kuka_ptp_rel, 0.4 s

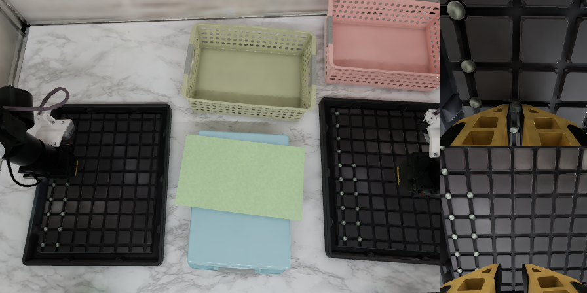R joints -3 79 63 -64 0 -1, 263 -322 130, 16 -1 -99, -6 -100 0, 18. L joints 14 107 70 -53 0 15, 320 381 32, 0 -1 -100, -3 -100 1, 7. Camera 145 32 694, 32 0 -95, -3 -100 -1

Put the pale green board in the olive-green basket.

R: GRIP(18.0)
L: PTP_REL {A1 -0.05, A2 -0.16, A3 -0.06, A4 -0.04, A5 -0.01, A6 -0.09}
L: GRIP(17.9)
